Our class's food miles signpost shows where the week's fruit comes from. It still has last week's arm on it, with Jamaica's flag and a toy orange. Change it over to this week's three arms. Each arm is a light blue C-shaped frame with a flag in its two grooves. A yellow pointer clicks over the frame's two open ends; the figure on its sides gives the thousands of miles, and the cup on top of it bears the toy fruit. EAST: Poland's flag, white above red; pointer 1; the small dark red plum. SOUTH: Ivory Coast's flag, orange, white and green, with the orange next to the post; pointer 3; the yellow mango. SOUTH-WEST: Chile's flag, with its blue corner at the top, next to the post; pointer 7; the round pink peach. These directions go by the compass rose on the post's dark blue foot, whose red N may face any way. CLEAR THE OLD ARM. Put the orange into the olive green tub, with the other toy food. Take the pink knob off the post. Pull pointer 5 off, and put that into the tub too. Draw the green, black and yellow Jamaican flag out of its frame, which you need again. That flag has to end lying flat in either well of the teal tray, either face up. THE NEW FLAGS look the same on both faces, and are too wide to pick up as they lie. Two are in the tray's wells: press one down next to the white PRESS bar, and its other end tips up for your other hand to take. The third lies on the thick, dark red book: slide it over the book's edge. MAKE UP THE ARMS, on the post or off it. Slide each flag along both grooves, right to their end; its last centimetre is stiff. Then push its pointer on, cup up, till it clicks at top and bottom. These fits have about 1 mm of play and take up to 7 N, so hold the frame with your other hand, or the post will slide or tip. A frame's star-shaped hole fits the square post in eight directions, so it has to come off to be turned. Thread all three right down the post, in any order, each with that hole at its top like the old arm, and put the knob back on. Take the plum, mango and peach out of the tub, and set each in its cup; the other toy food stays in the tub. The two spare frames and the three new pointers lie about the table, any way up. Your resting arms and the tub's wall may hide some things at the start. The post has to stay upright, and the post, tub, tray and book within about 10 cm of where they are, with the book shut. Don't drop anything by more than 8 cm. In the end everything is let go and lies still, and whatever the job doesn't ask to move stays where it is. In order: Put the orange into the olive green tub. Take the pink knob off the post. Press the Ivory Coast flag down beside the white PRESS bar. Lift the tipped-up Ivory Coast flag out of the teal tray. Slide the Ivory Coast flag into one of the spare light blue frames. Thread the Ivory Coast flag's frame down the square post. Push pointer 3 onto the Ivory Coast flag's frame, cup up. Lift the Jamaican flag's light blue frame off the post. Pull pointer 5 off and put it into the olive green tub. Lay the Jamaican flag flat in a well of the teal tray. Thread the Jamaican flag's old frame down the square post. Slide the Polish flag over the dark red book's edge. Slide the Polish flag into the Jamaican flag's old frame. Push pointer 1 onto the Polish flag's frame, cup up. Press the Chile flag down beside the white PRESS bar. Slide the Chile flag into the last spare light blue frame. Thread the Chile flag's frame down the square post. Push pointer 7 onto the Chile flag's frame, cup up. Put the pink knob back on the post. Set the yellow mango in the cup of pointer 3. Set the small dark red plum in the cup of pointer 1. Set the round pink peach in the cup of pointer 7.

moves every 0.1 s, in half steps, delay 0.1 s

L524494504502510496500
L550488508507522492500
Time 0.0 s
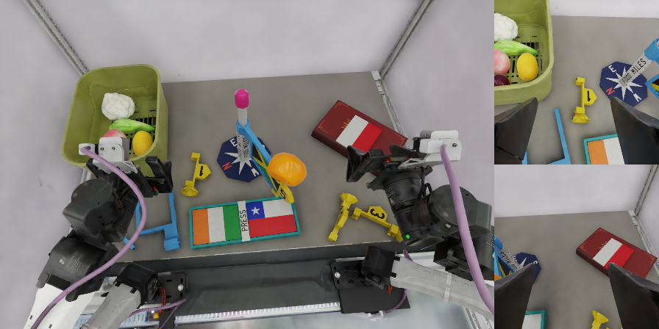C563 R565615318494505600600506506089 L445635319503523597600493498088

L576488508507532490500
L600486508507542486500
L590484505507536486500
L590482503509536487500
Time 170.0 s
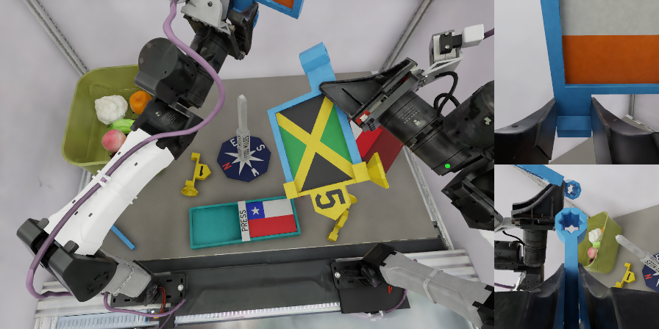C563 R534578325442496581549579538014 L501570362545455577589513456038

R496496504 L494472494506500496490
R496494500 L496482496
R498494500 L498494498
hold
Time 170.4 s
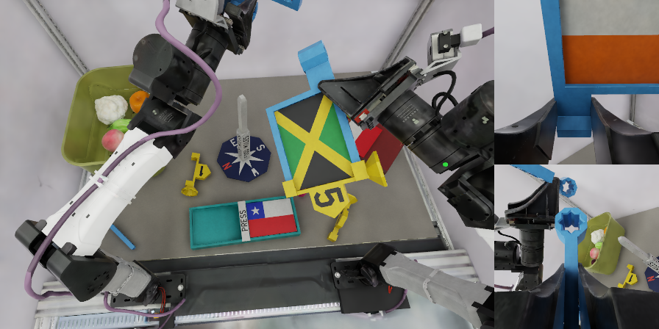C563 R534578325441494580547579540014 L501566361544453576589513457038

hold
R500504502
R500506502
R500504502
hold
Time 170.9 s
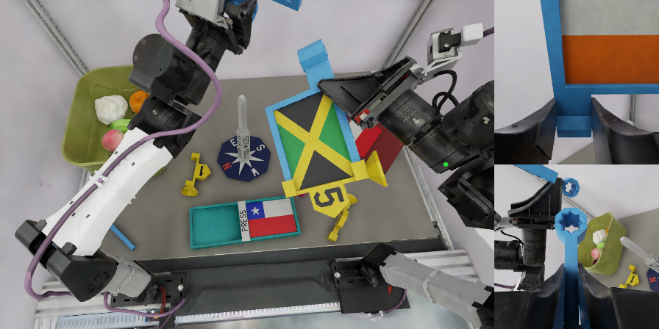C563 R534578325441494580546579540014 L501566361544453576589513457038

hold
R509484491501500508490 L499518518499488510490
R513468481505498518490 L495536534499474518490
R520452471510496527490 L497554546496464528490
R525442464514496533490 L498566550493458534490
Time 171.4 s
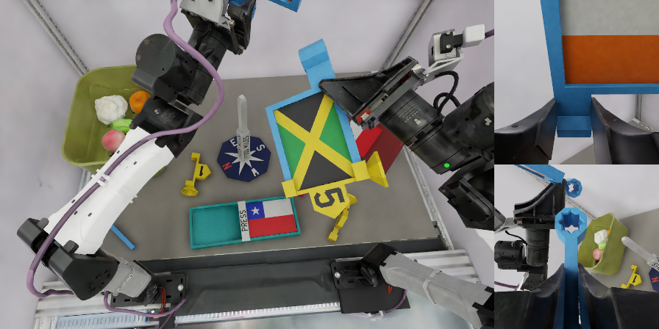C563 R535576324441491580542581541014 L500570364541455579591518464038

R525436462516494533490 L499566544493456538490
R521436463516494533490 L495564538495454540490
R518440469514494531490 L494558530495456540490
R516448473512494531490 L492554525495456542490
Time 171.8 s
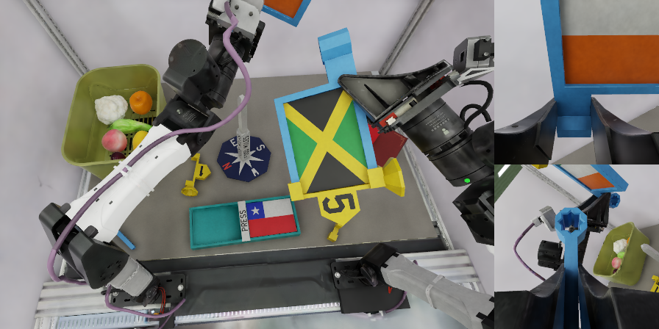C563 R539568319442475578529583548014 L502581371532464588592535480038

R516454475510492529490 L493554517495458542490
R518456477510494527490 L495552514495460544490
R515460481510494525490 L500550506493462546490
R511466483508494525490 L502550502493462546490
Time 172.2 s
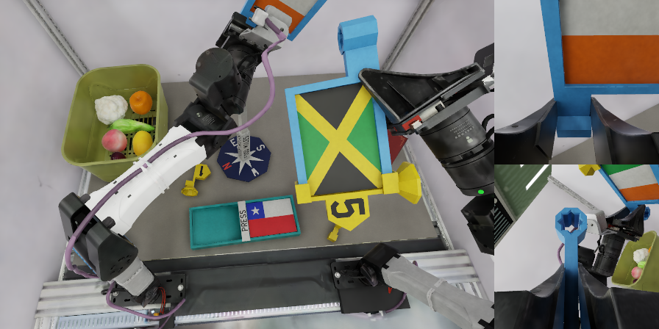C563 R542562315444464575517583552014 L502589373523472593586551494038

R509476491506494521490 L504546494492464548490
R508480495504494520490 L505544490492464548490
R508482499503496518490 L503538484492464548490
R504486498503496518490 L501536482493466546490
